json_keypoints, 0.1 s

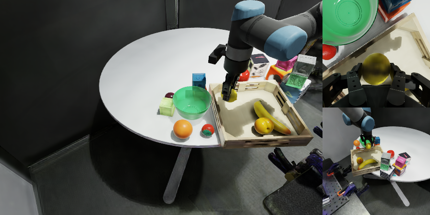R 520 127 108, -1 0 -100, 50 -87 -1, 50. Camera 142 553 587, 65 -26 -71, -44 -89 -8
{"arm": {"points": [521.1, 126.3, 227.8, 502.7, 156.7, 108.0, 537.5, 96.4, 107.6]}}

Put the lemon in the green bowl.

{"arm": {"points": [564.9, 193.5, 279.8, 562.7, 208.2, 159.8, 567.2, 178.7, 159.8]}}
